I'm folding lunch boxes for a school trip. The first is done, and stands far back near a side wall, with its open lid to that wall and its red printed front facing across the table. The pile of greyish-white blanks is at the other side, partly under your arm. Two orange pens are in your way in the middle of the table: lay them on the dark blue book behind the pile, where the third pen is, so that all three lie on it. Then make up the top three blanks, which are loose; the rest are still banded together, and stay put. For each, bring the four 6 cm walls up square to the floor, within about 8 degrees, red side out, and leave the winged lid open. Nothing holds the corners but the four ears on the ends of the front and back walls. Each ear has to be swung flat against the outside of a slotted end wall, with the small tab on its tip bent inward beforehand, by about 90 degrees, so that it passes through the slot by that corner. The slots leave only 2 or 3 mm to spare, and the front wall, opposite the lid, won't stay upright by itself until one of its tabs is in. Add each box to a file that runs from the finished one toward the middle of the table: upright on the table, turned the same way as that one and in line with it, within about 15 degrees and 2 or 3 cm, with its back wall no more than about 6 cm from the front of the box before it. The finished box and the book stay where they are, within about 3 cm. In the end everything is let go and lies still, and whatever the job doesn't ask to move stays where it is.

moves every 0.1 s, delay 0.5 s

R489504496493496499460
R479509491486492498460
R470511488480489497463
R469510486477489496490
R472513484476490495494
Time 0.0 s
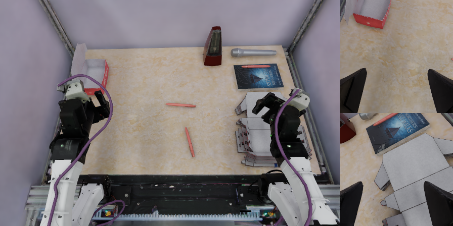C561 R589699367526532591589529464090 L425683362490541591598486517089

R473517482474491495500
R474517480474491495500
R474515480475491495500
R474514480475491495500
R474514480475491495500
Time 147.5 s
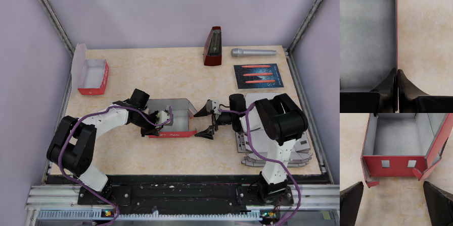C561 R518735365402519503502497600088 L480733355563578497498498400002

hold
hold
hold
R499500502500500500468
R497500503500500500468
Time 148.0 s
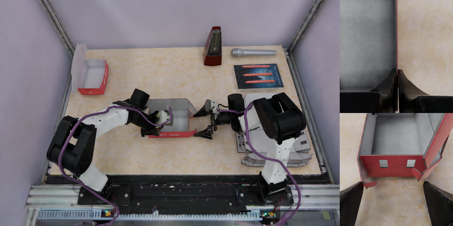C561 R517736365402520502502499600088 L480733355563578497498498400002

R495500505500500500476
R493498508 L500501498
R492498507501499500500 L500501498
R490498506 L500501498
R493498505 L499501498
R492497504502498500500 L500501498
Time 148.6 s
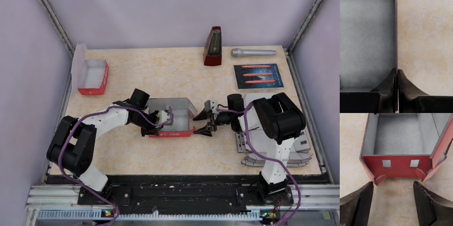C561 R517736365402520502502500600058 L480733356563577498498499400002

R491496504503498500500 L500500498
R490496504503497501500 L500500498
R490496504504497501500 L500500498
R493496505504498501500 L500500498
R495496504504499501500
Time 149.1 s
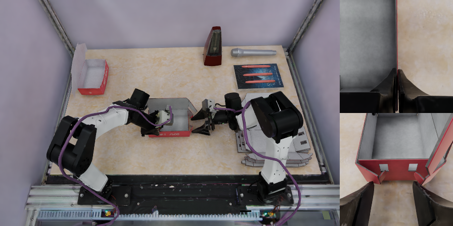C561 R515737366402520500501501600057 L480733356563578498498499400002

R496496504504499501500
R496496504504499501500
R496496504504499501500
R496496504504499501500
R496496504504499501500
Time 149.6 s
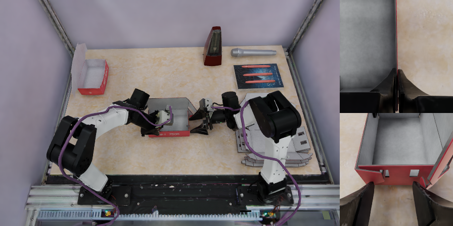C561 R513737366402521498499503600056 L480733356563578498498499400002

R497496504504500501500
R498496504504500501500
R498496503503500501500
R498496503503500501500
R499496503503500501500
R499497503503500501500
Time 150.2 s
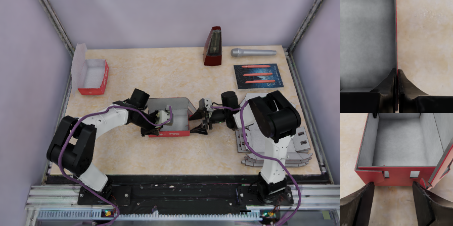C561 R512737366402521498498502600056 L479733356563578498498499400002

R499497503
R499497503
R499497502 L502500499
R499498502 L502500499
R499498502 L502500499
R500498502
R500498501 L502500499
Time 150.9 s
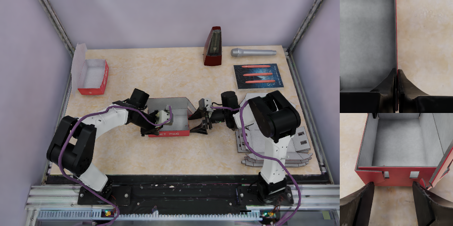C561 R512736367402520498498501600056 L479733356563578498498499400002

R500498501 L502500499
R499498501 L502500499
R500498501 L502500499
L502500499
L502500499
L502500499
L502500499
R500499501500500500460 L502500499
R500499501500500500460 L502500499
R500499500500500500461 L502500499
R503505493496500499488
R503506491495499499494 L500500502
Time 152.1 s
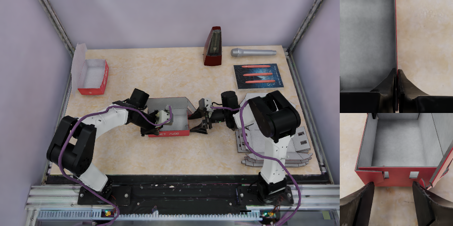C561 R512736367402520498498500600056 L479733356563578498499499400002

R503506488494498499500 L500500503
R503506488494498499500 L500500503
R503506489494498499500 L500500503
R505505489494497499500 L500500503
R506504490495496500500 L500500503
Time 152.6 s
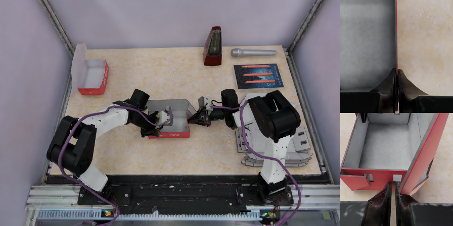C561 R511734370402520501499494600004 L479733355563577496498497400002

R510501494496498500500 L500500503
R513497499498501501500 L499500503
R512495502 L498500503
R512493504501503501500 L498501503
R512492507502504501500 L496501502
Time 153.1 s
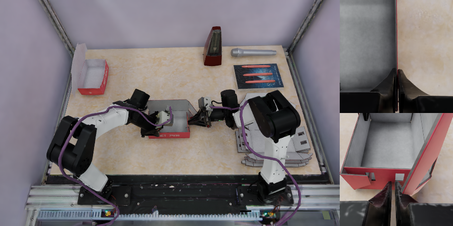C561 R512736368402521499498497600004 L480733354563577496497497400002

R513492508502504500500 L496502502
R514493508502505500500 L496502501
R514493508502505500500 L496502501
R511494506501504500500 L497502500
R508495506501503500500 L497502500
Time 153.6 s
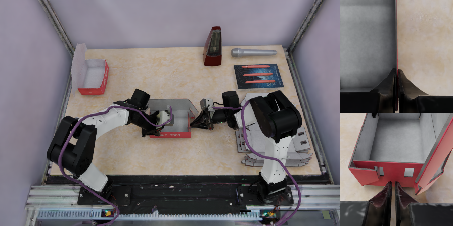C561 R514736366402520497497501600004 L481732355564577496496498400002

R506496506 L497502500
R505496506 L497502500
R505496506502502501500 L497502500
R505495506502502501500 L498502500
R505495506502502501500 L498501500
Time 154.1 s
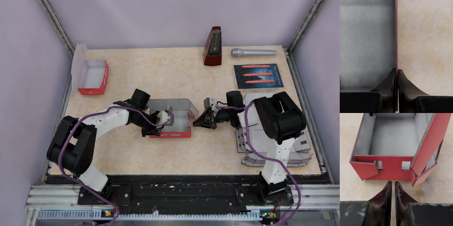C561 R517735367402521500500500600004 L481732355564577496496498400002

R503496504 L498501500
R500497502 L498501499
hold
hold
hold
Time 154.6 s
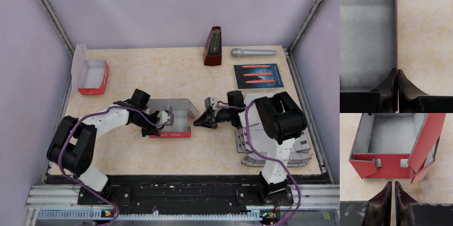C561 R518735367402521501501501600004 L481732355564577496497498400002

hold
hold
R499504500499501500500
R498506501499503500500
R495507503499502499500
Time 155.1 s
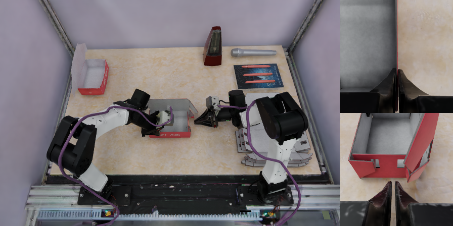C561 R518734369402520502502498600004 L480733355563577497497498400002

R494509505
R494510507499501498500
R495511509
R496510512
R497508512
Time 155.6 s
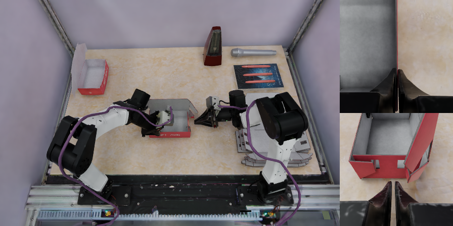C561 R518734369402519503503498600004 L480733355563577497497498400002

R498508509
R498509506499502498500
R499510506499502498500
R499510506499502498500
R499510505499502498500
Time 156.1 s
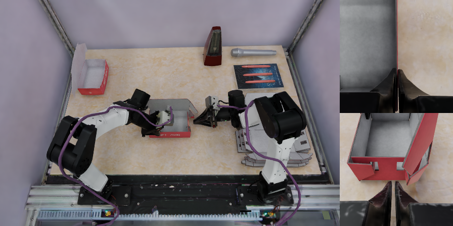C561 R517734369402518503502498600004 L480733355563577497497498400002

R499509505499502498500
R499504506
R498501505
R499500503
hold
hold
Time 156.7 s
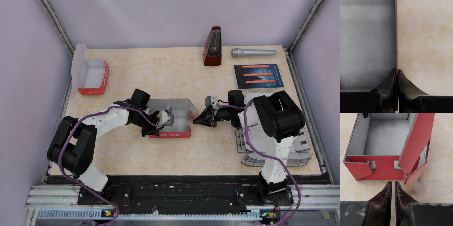C561 R517735370402519503503499600004 L480733355563577497497498400002

hold
R499501500
R499502501
R501502503
R503500505500501500500
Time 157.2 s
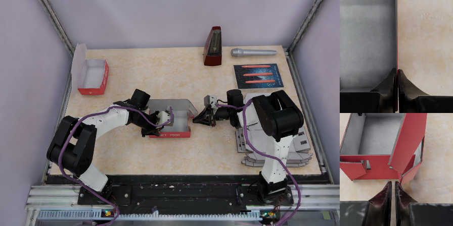C561 R517736371402520504504498600004 L480733355563577497497498400002

R505499507
R507499508500503500500
R506499506
R505499506
R505499505
R505499505
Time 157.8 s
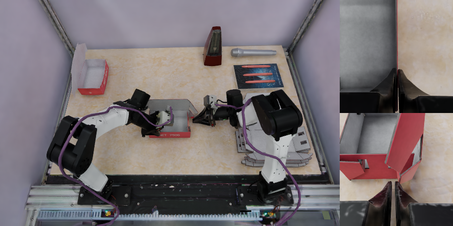C561 R517737372402520504504499600004 L480733355563577497497498400002

R505499505
R505499505
R505499505
R503499504
R501499502
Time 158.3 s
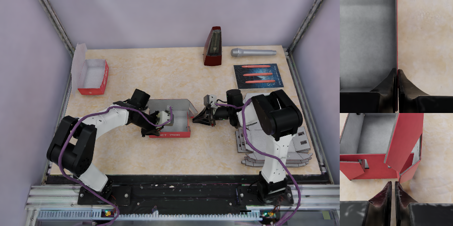C561 R517737372402520504504499600004 L480733355563577497497498400002

hold
hold
hold
R501500503
R502500505
R502500505
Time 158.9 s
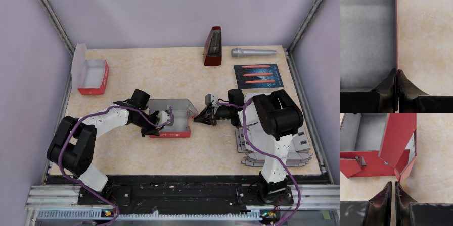C561 R518737373402520506506499600004 L480733355563577497497498400002

R502500504
R500501502
hold
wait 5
R500500498
R500500498
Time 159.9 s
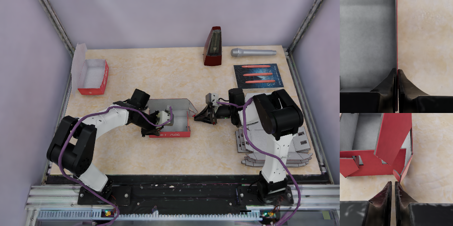C561 R519736375402520507507499600004 L480733355563577497497499400002

R508497490499501500500
R515493483
R520488476498507500500
R521479472497512500500
R513475476497517500500
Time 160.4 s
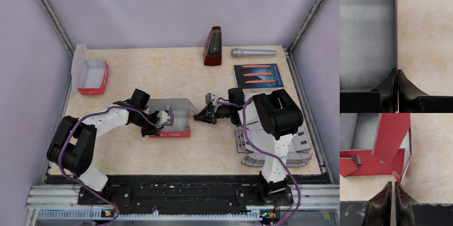C561 R519737375402520507507498600004 L480733355563577497497499400002

R507475486496521500500
R504479495494525499500
R502483497492527499500
R500483497492528500500
R501483498492529500500
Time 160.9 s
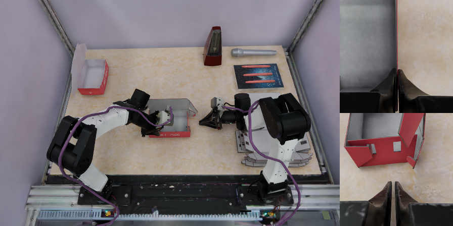C561 R524736368403522513513502599004 L480733355563577497497499400002

R503484499491530500500
R505485500491531500500
R506488498490531500500
R508494496488532500500
R510497494486532499500
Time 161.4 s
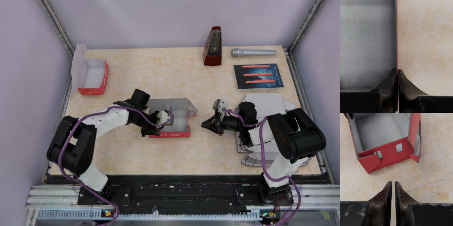C561 R526731364409526533536506593004 L480733355563577497497499400002

R512499494486533499500
R514500495486533499500
R514500496487534499500
R513499499488533499500
R511494502490533500500
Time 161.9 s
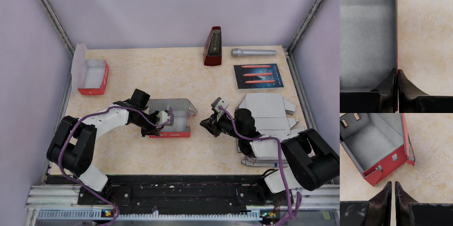C561 R524723363423530557561511578004 L480733355563577497497499400002

R510492506492532500500
R510493507493531500500
R507498512495527501500
R503504515495523501500
R501509517497517501500
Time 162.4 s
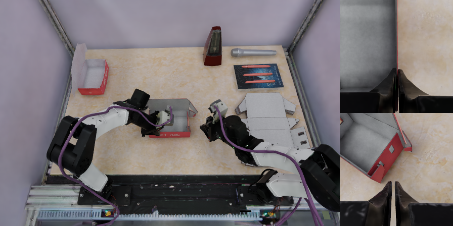C561 R524722359446543572584517552004 L480733355563577497497499400002

R498506515499512502500
R496500513502508503500
R495496513503506504500
R494492514505505505500
R493491515505505506500
